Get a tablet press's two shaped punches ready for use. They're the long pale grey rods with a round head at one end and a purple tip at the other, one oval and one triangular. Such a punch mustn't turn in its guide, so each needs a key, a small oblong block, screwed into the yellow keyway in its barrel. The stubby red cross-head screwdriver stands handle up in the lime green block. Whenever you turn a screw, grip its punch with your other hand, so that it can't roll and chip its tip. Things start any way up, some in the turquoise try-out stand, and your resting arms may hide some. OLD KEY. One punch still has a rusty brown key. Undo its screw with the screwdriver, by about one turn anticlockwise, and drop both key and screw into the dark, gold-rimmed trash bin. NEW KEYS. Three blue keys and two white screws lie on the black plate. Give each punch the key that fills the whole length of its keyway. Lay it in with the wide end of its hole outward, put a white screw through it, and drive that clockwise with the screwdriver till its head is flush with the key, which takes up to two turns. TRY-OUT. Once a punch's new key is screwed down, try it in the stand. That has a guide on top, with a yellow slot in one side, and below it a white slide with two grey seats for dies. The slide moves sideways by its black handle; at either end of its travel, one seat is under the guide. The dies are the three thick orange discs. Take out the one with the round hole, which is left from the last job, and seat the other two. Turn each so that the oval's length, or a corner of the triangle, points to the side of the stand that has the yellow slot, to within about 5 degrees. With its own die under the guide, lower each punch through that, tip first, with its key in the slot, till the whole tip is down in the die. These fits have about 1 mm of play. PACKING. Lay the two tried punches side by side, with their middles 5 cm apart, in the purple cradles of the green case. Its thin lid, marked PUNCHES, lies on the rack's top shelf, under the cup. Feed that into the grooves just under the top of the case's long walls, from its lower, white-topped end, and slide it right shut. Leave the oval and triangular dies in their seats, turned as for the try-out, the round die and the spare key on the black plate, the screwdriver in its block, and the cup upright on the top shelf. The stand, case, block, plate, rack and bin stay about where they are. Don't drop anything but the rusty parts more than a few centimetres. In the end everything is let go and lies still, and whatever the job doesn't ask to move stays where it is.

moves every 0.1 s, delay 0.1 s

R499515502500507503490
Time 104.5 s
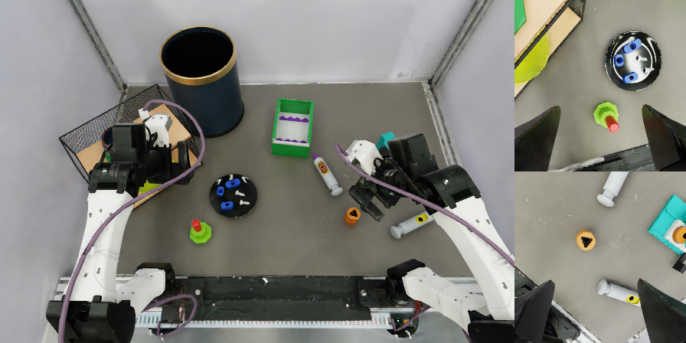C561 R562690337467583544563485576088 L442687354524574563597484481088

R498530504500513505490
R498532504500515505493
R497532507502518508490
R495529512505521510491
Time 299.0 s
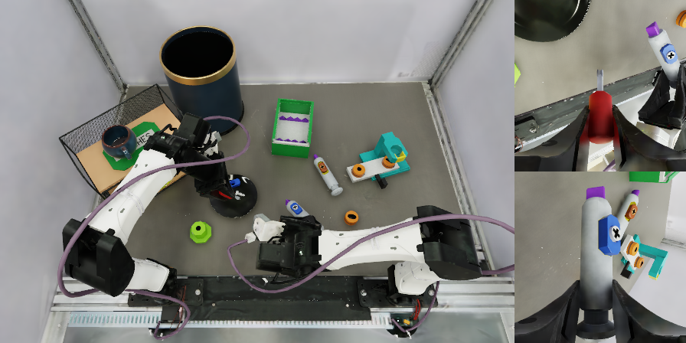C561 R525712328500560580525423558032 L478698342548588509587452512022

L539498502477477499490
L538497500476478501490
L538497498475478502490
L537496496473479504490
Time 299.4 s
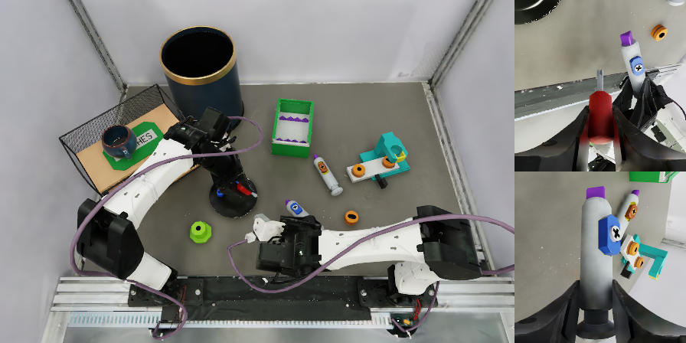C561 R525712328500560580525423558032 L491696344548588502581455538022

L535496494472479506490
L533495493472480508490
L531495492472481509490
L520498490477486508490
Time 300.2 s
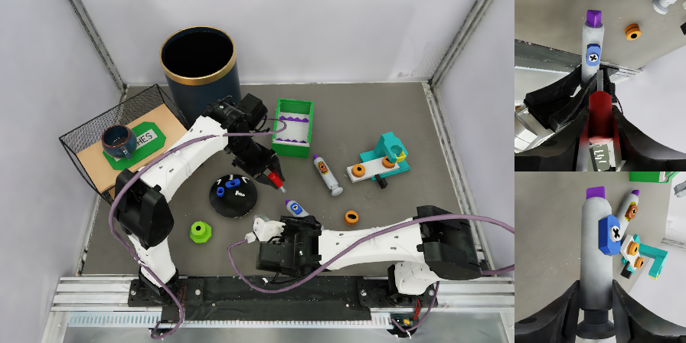C561 R525712328500560580525423558032 L509691345544588485567479572022

L508509487487495507490
L504512487490497506490
L503514487492498505490
L503516488493500505490
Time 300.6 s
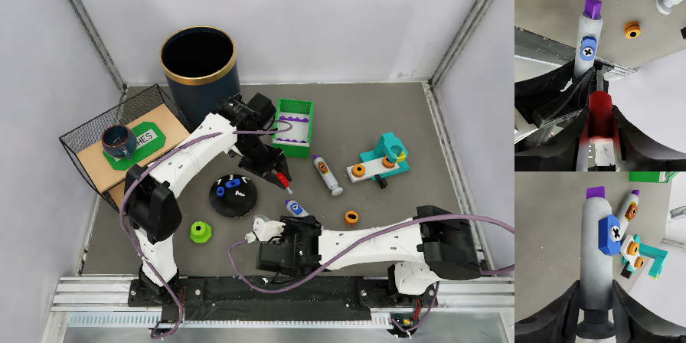C561 R525712328500560580525423558032 L511691345543588481563485576022

L503519488493500505490
L503521489493500505490
L502521490494500505490
L501519491494501505490
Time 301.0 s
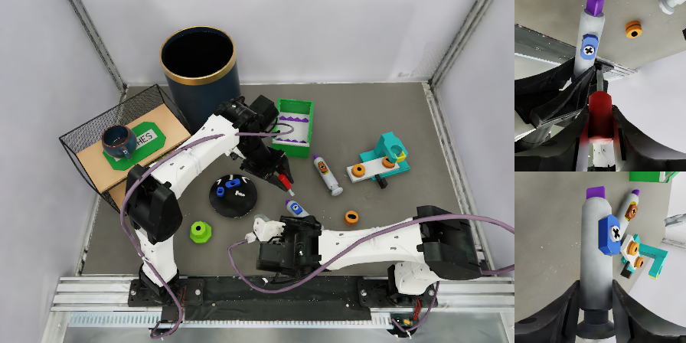C561 R525712328500560580525423558032 L512693343542588480563487577022

L500517492495501504490
L500515492495501504490
L499515492495501504490
L499515491495501504490
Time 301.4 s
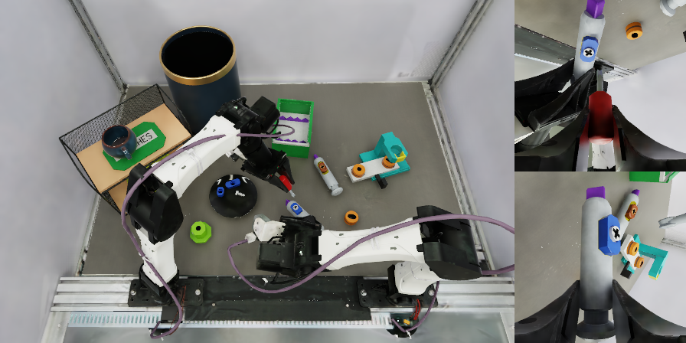C561 R525712328500560580525423558032 L513693343542588480563487577022

L499513492495501504490
L499509494497501503490
L499503497
L498500498
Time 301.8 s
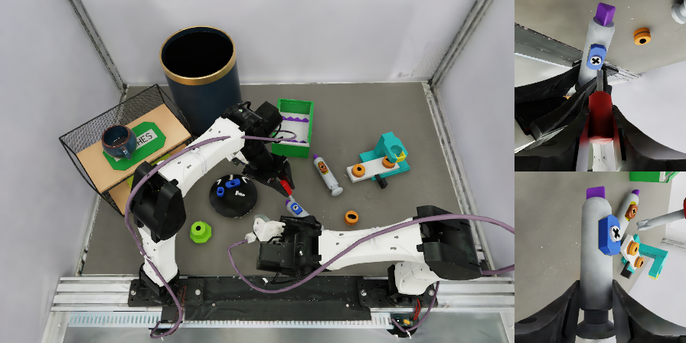C561 R525712328500560580525423558032 L513697342539589476564492577022

L498499499
L498499499
L498498499
L498499499
L499499499
L499498499
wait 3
L501501499500498500490
L502503498499497500490
L503506497499495501490
L504504497499495500490
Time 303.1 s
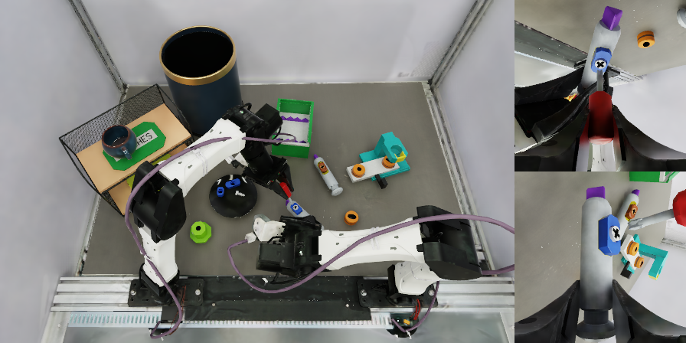C561 R525712328500560580525423558032 L512699340537589474562497578022

L505500500501496499490
L506498502502496498490
L506498502503496498490
L506500501503497498490
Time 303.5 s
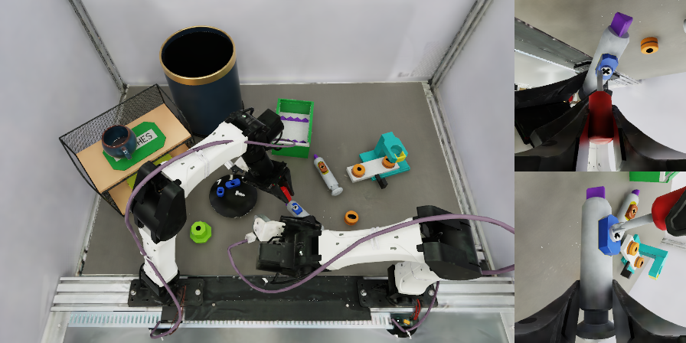C561 R525712328500560580525423558032 L513701339537589473560500580022

L506500501503498498490
L505499504504499497490
L505498504504499497490
R499498500 L504498504504500497490
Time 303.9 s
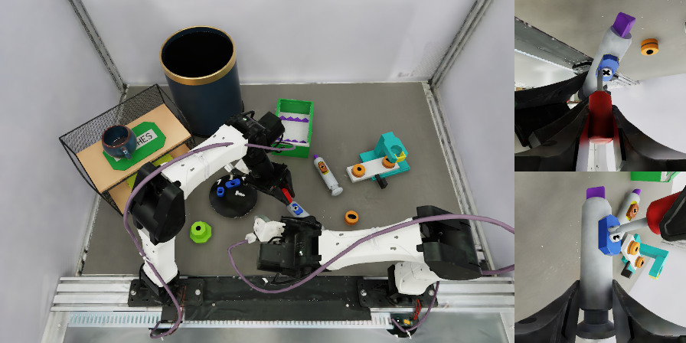C561 R525713328501561579525423559032 L513702338537589473559500581022

R499498501 L504497505504500497490
R499498501 L504497505503500498490
R499498501 L504497505503500498490
R499498500 L504497504503500498490
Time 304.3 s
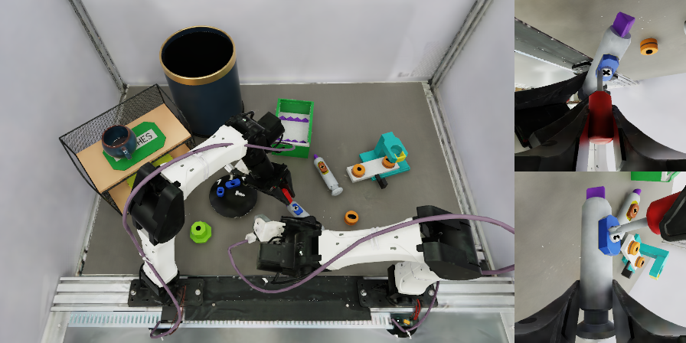C561 R525713328501561579525423559032 L513702338537589474558500581022

R499498500 L504497504503500498490
R499498500 L503498503
R498498500 L502498502
R498498500 L501499501
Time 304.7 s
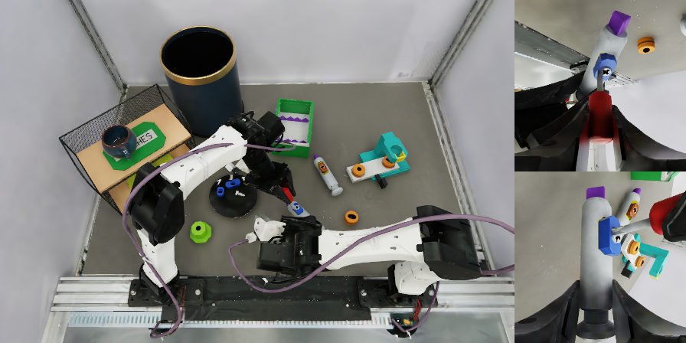C561 R526713328501561579525423559032 L514701339539589476558497581022

R498498500 L500499500
R498498500 L498499500
R498498501 L497499499
R498498501 L497499499
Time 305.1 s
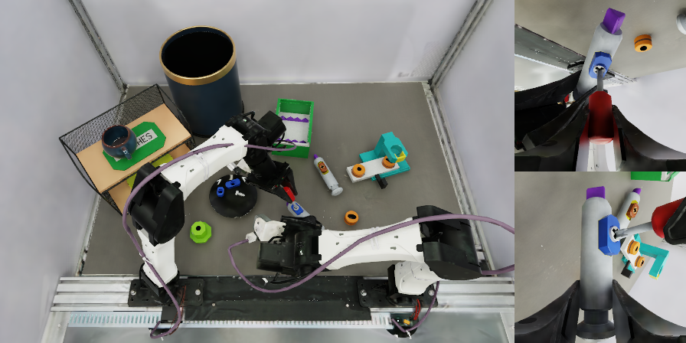C561 R526713328501561579525423559032 L515701340540589476559495581022

R498498500 L497499499
R498498500 L497500499
R499498501 L498501499
R499499500 L498501499
hold
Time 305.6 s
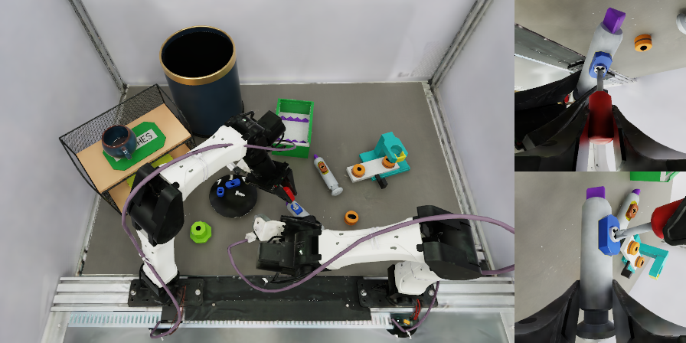C561 R525713328501561579525423559032 L515701339539589476559496581022

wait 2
L500502500
L501503500
L501504500505511497490
L501504499510523494490
L500504498518541489490
L501503499525555486490
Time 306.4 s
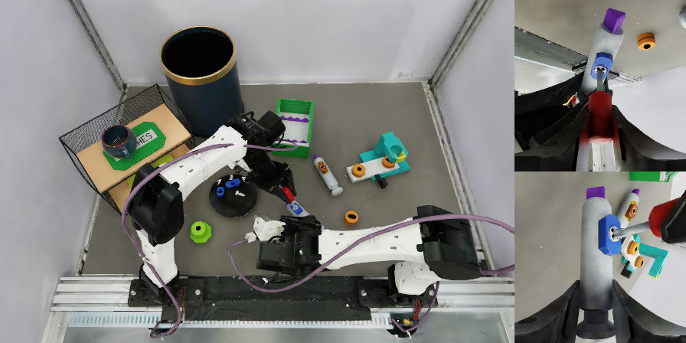C561 R525712329501560580525423558032 L514700339539589477568488572022

L501506500529565483490
L501510499531571483490
L499512497532574483490
L498511498532575483490
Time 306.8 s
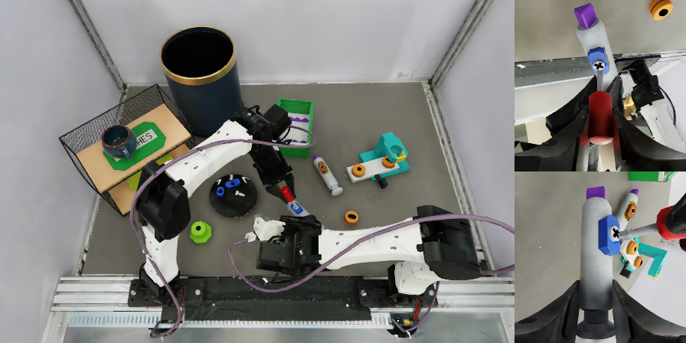C561 R525712329501560580525423558032 L514700338540589478592460507022

L498511499533575482490
L498510502533575482490
L499511503533575482490
L500511505533575482490
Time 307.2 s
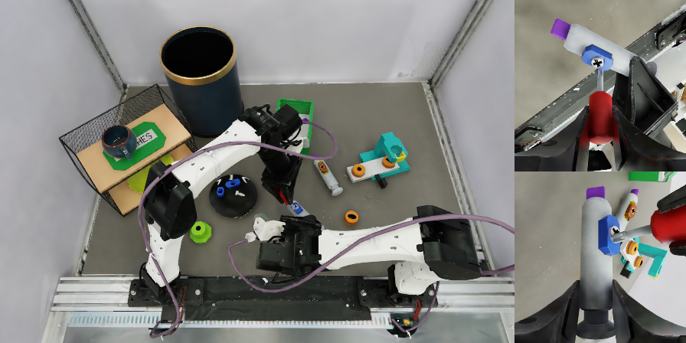C561 R525712329501560580525423558032 L513700337540589477571454446022

L501512507533575481490
L502511508533575481490
L503509508534575480490
L503507507534575480490
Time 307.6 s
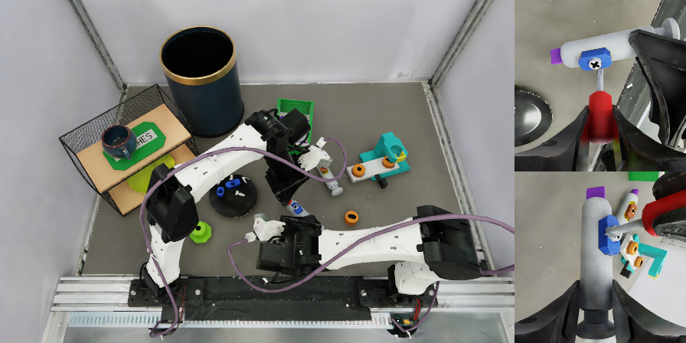C561 R525712328501560580525423558032 L512702338538589476512469406022

L504505506534575479490
L506504507534575478490
L509503509535575477490
L511501509535576476490
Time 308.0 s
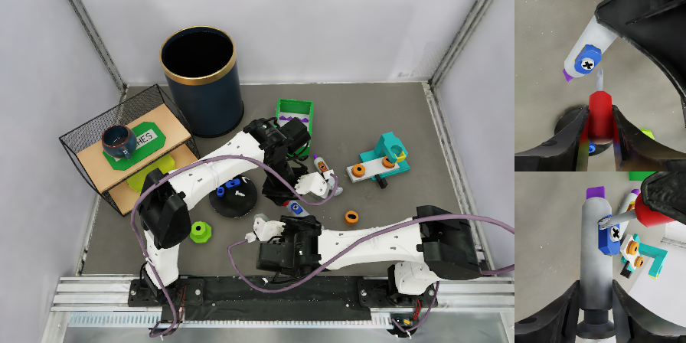C561 R525712328501560580525423558032 L510703338536590475446498416022

L513500508532568478490
L514499507528561480490
L513501505520542486490
L512501504513527490490
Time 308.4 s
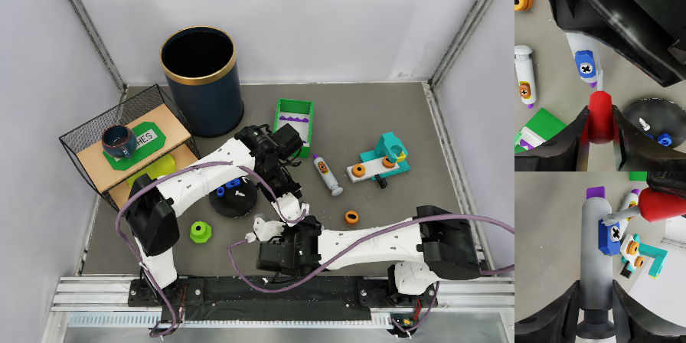C561 R525712328501560580525423558032 L511703339537590475411526462022

L509502504507515494490
L508502503504509495490
L507501502500499498490
L506501502497491500490
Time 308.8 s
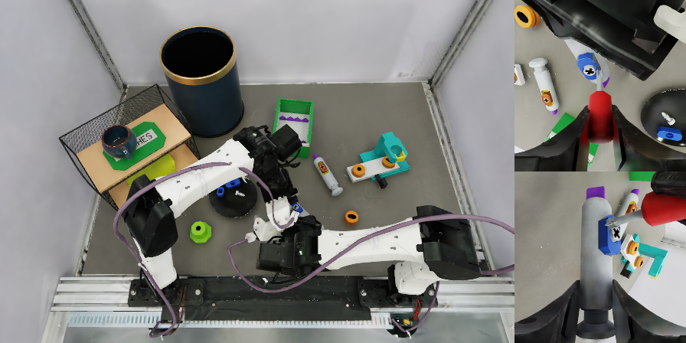C561 R525712328501560580525423558032 L512702339537590476409530472022

L503497503496491500490
L501494504497493500490
L500490505498496500490
L499486505498497500490
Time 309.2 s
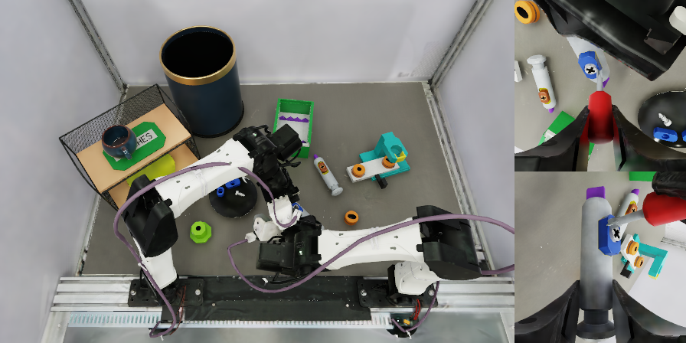C561 R525712328501560580525423558032 L512702340538589477410530467022

L499489503498497500490
L498495502497498501490
L498501501497498501490
L499501502497498501490
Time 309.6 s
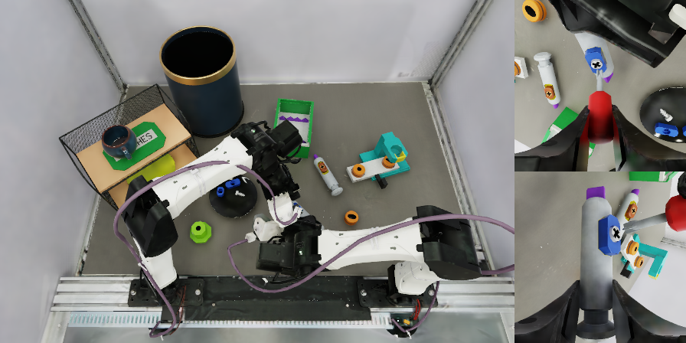C561 R525712328501560580525423558032 L512699340538589477410530467022

L500500503498498500490
L500500503498498500490
L501501503
L502502501
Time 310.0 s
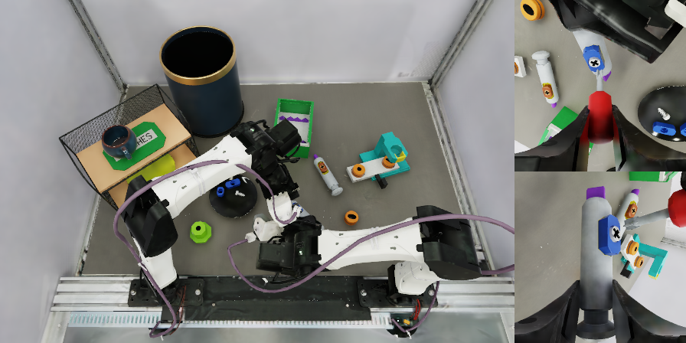C561 R525712328501560580525423558032 L512698341539589477411530466022

L502503500
L502504499
L502502498
L501500498
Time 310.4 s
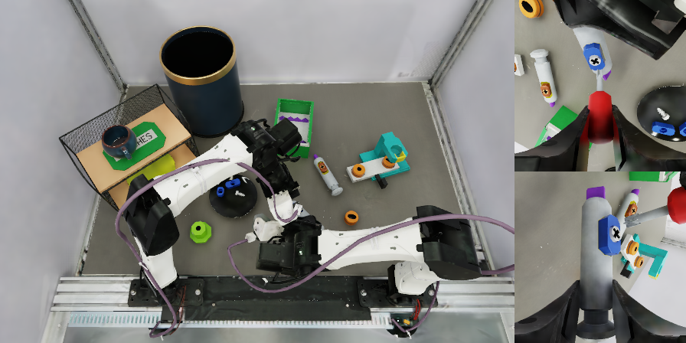C561 R525712328501560580525423558032 L512699341538589476411529465022

L501499498
L501499499
hold
hold
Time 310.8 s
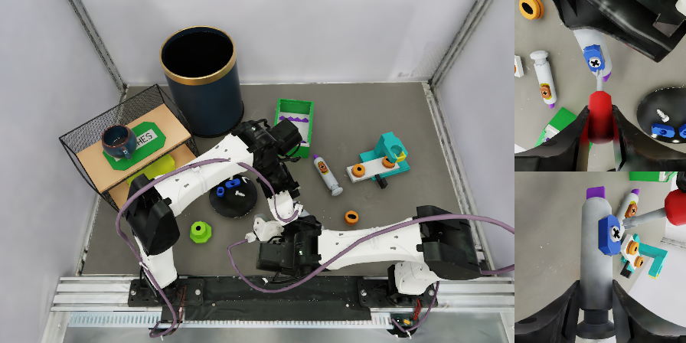C561 R525712328501560580525423558032 L512699340538589476411529465022

hold
L500499500495489503490
L500498500490477506490
L500498500481459511490
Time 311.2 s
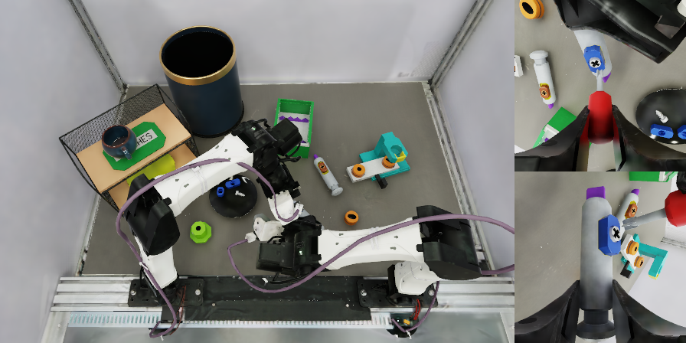C561 R525712328501560580525423558032 L512698341539589476415526454022

L499500499474446515490
L498502497469437518490
L496502495467433520490
L495501495466430521490
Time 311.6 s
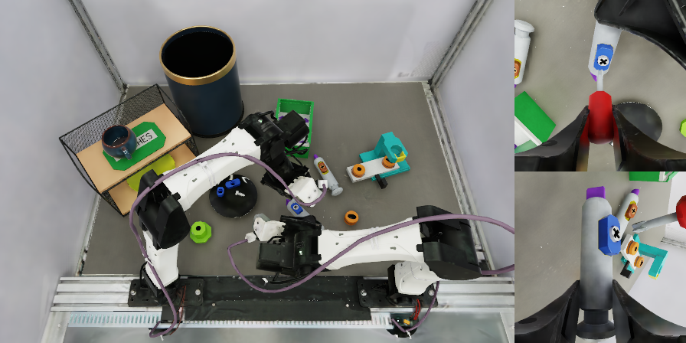C561 R525712328501560580525423558032 L513698342540588476444503417022

L495500495465429522490
L497500495465428522490
L498501494465428522490
L499501494465428522490
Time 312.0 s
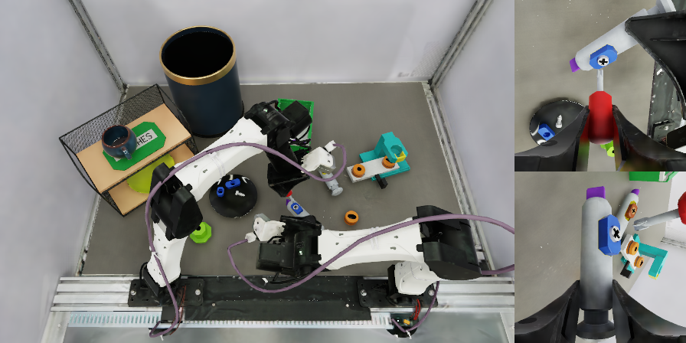C561 R525712328501560580525423558032 L513698342539589475509469405022

L500500494466428522490
L503499497467429522490
L504499498467429522490
L505501498467429522490
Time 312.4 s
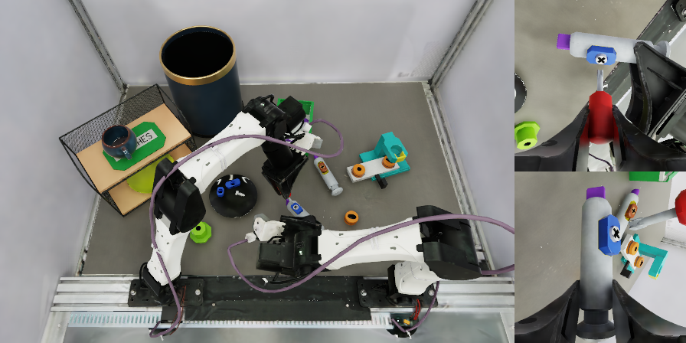C561 R525712328501560580525423558032 L513697341539589474570454446022

L505503499467429522490
L504506498466429523490
L505504500468429522490
L505499502474436519490
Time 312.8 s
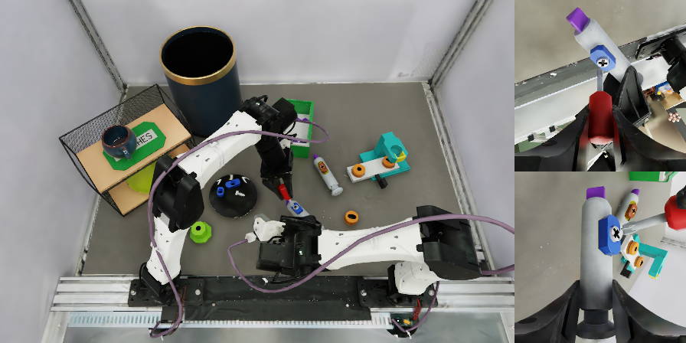C561 R525712328501560580525423558032 L513700340535588469593468517022

L505494503479444516490
L504492503488462510490
L503493503494477505490
L501496502498488503490
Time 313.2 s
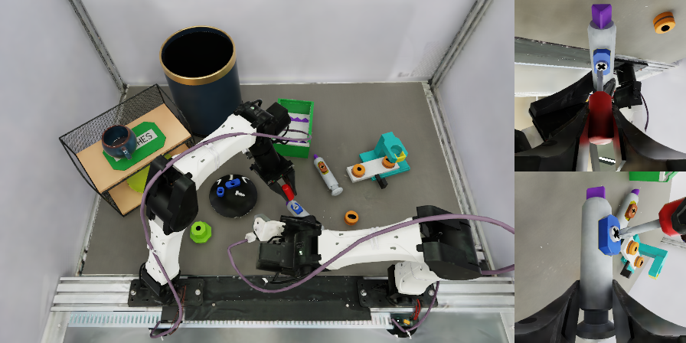C561 R525712328501560580525423558032 L515699340537588470580487559022

L499498501500494501490
L498498500501497501490
L497498500
L497498500
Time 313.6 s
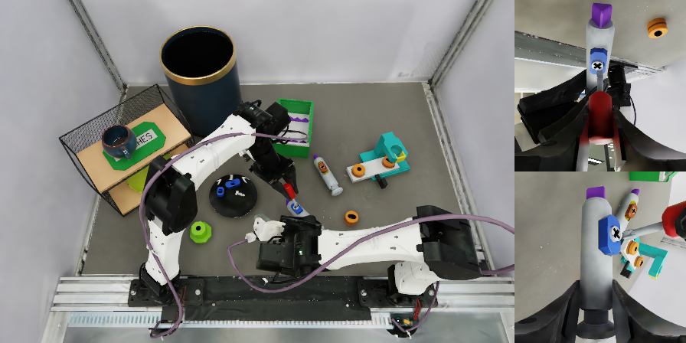C561 R525712328501560580525423558032 L515699341537588470577489563022

L497498500
L498499500
L498501501
L499503501
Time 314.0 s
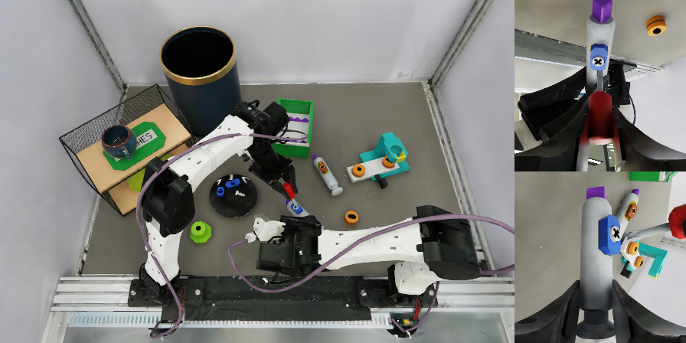C561 R525712328501560580525423558032 L515698340538588471577488563022

L499503501
L499503502
L499503501
L499502501
L500502501
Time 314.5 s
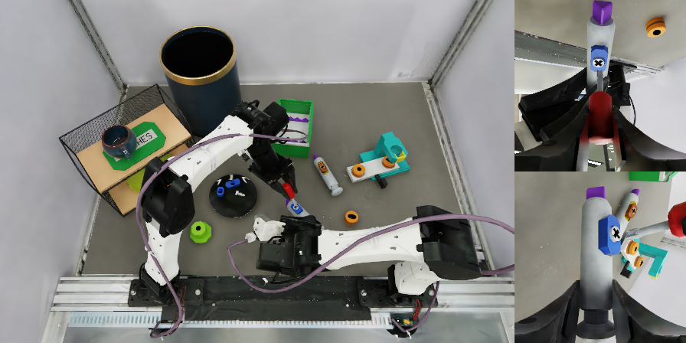C561 R525712328501560580525423558032 L514699341537588472577488563022

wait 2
L500504499
L501507499
L501507499
L502507499
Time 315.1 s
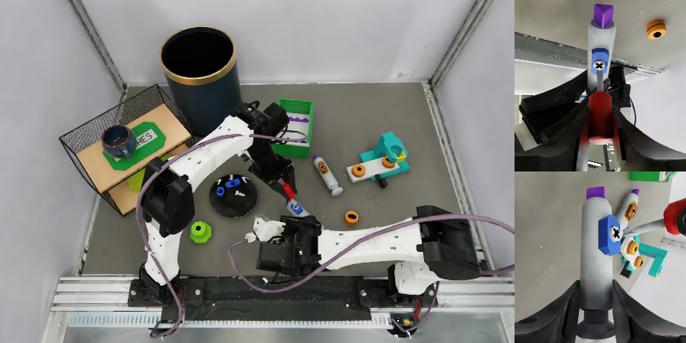C561 R525712328501560580525423558032 L514700340537589472577489563022

L503506499
L503505498
L502503498
L502502499
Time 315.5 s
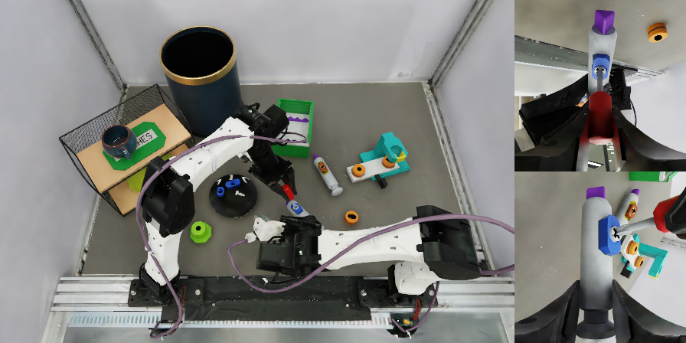C561 R525712328501560580525423558032 L514701341537589472577488563022

L502501499
L501501498
L501501498
hold
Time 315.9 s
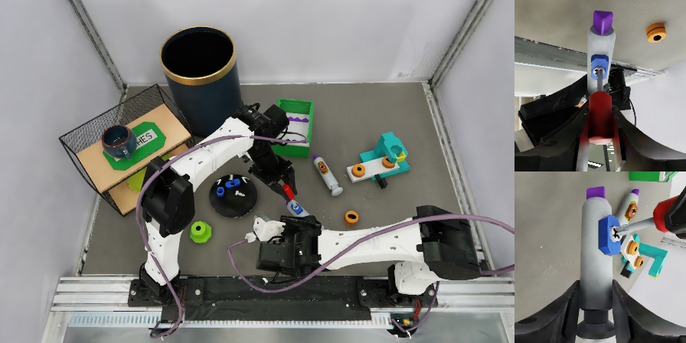C561 R525713328501561579525423559032 L515701341537589472577488563022

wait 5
L501499497
L501499495
L501498494
L501497493
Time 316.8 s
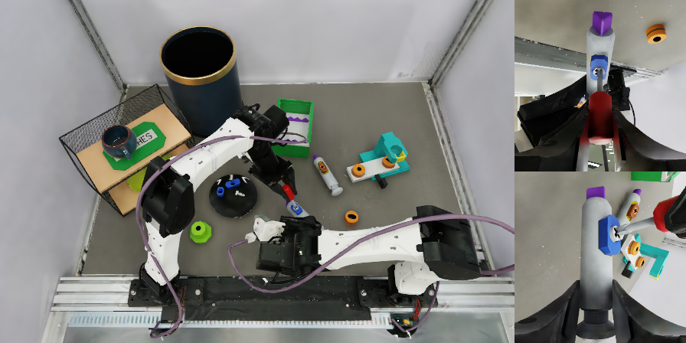C561 R525713328501561579525423559032 L514702341537589472576488564022

R500498501 L501496494
R500498501 L501495494
R500498501 L501495495
R500499501 L501494496
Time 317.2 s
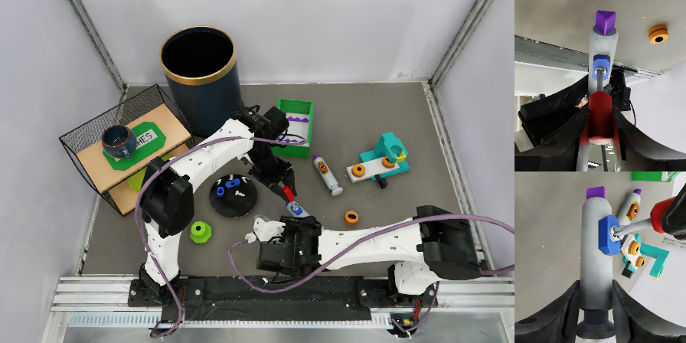C561 R525713328501561579525423559032 L514702340537589472576489564022

R499499501 L501494497
L501494497
L501495497
L501497498
L501499500
L501502501
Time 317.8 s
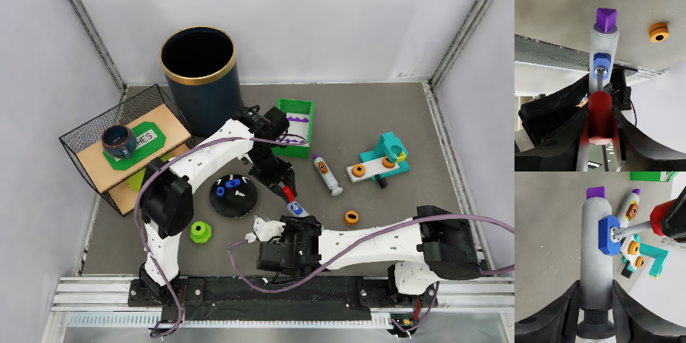C561 R525713328501561579525423559032 L515701340537589472576488564022

L502503501
L502503501
L502503501
L502502501
L502503501
L501502501
L501502501
L501503501
L501503500
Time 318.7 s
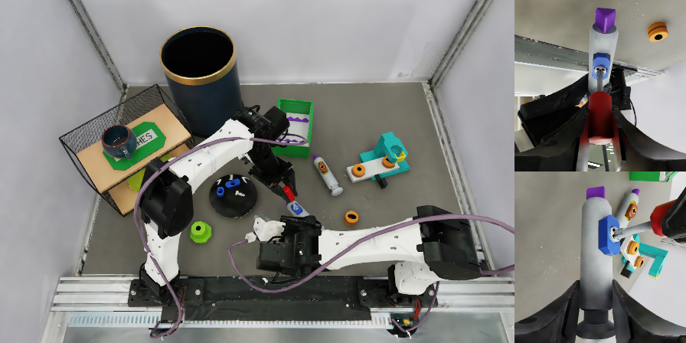C561 R525712328501560580525423558032 L515701340537589473576488564022

L501502500
L500502500
L500502500
L500502500
L500504500
L501505499
L501505499505511496490
L501505499510523493490
L500504499518542487490
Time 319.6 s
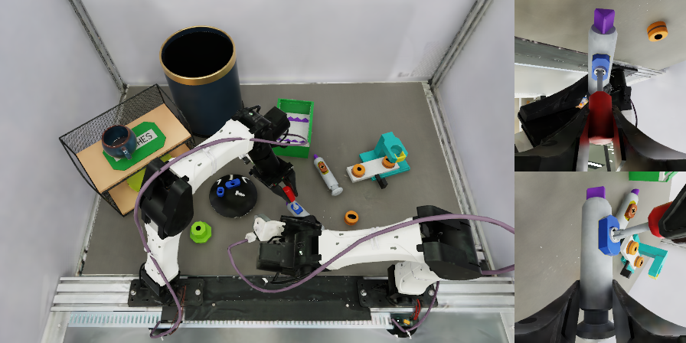C561 R525712328501560580525423558032 L515702340538589473579484559022

L500503499524557483490
L500501499529567480490
L498501498531572478490
L497501498532574478490
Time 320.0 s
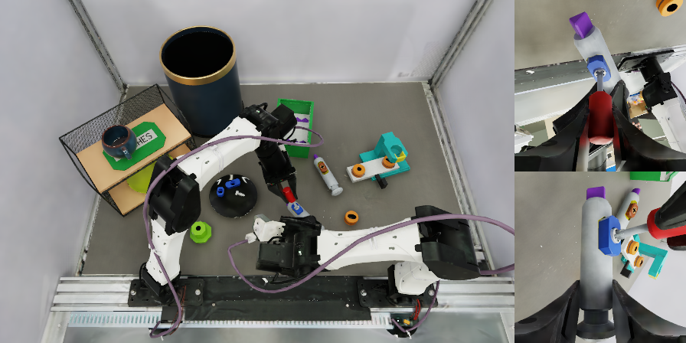C561 R526713328501561580524423558032 L516702340538588473592462506022

L496501498533575478490
L496502499533576478490
L496502499532576478490
L497502500532576478490
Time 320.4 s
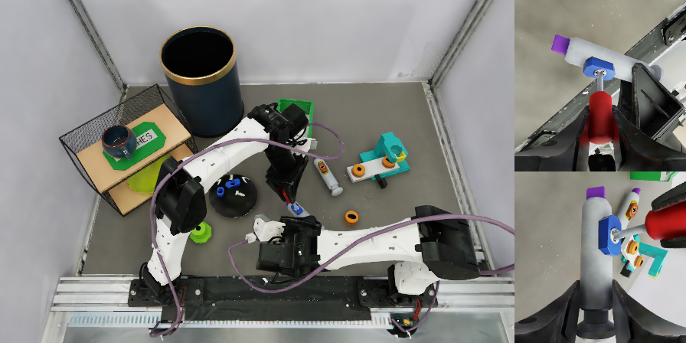C561 R526713328501561579524423559032 L515703339538589474563454437022

R499498501 L497501501532576478490
R500497502 L497500502533576477490
R500495503 L497498503534577476490
R500495503 L498498503534577476490
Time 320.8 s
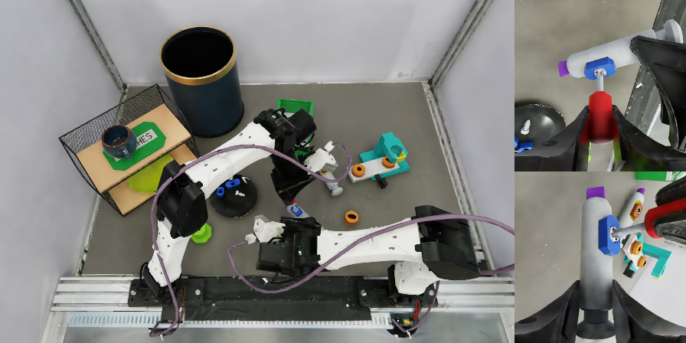C561 R525714328501562578525424560032 L515704339537588472497471404022

R500495503 L499498503534576476490
R501495503 L500498504534576476490
R501495503 L500498504534576476490
R501496503 L501498504531568479490
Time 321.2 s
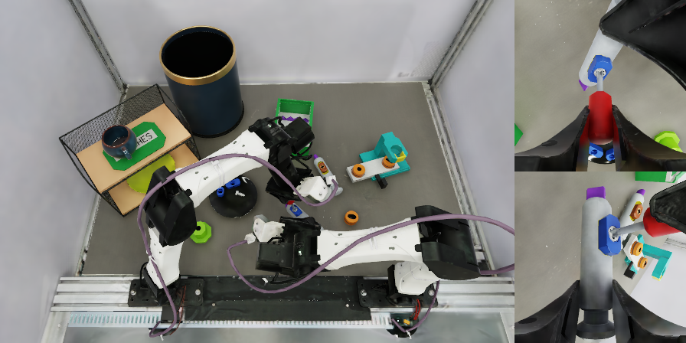C561 R525714328500562578525424560032 L514704339538588472432506427022

R502496502 L501498503527560482490
R501497502 L501499503519541488490
R501498501 L501499503512526492490
R501498501 L500500502506514496490
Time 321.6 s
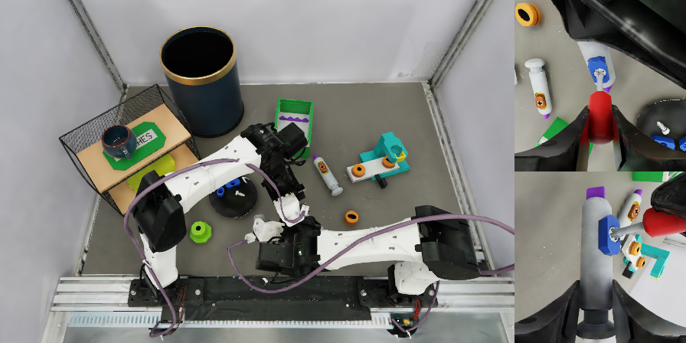C561 R525713328501561579525423559032 L515703339537588472410528467022

L498500502504507498490
L497499502499498501490
L496499502496490503490
L495496503496490503490
